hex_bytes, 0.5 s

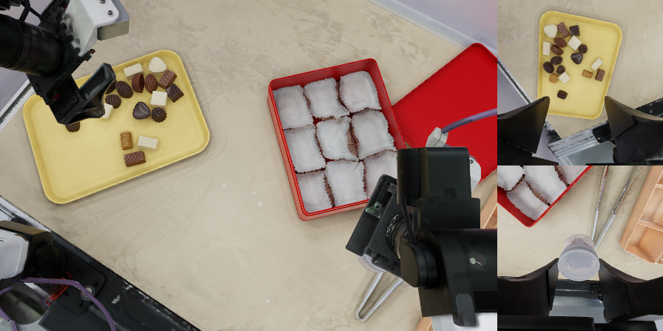R 180 584 46, 16 95 25, 89 -3 -45, 57. L -239 572 280, 42 88 24, 52 -1 -85, 87. Camera 751, 0 96 27, 100 0 0

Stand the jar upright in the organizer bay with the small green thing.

95BAA181C7BD7FC8F9776800800800800800800000
